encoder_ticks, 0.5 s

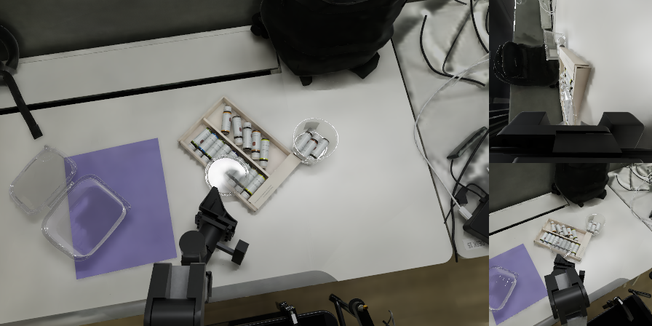R joints -11 139 45 76 25 98, 481 -121 36, 77 -57 -30, -24 17 -96, 33. Camera 251 -164 1089, 27 -5 -96, -18 -98 0
1928,3630,2555,2910,2330,3161,33

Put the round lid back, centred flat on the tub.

1921,3632,2562,2901,2334,3162,0
